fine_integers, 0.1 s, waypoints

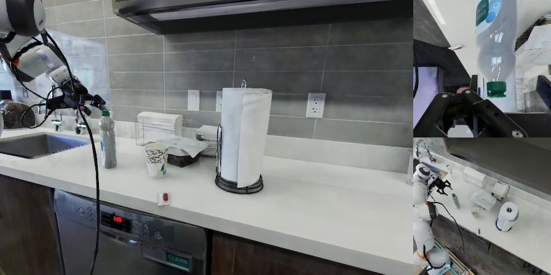R 479 331 215, 13 -81 -58, 99 15 1, 72. Camera 12 -460 312, 84 50 -22, 52 -85 3
47895,33115,21534,15013,17446,-7678,7242

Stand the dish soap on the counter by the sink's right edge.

47013,33122,21329,14854,17714,-7565,7157
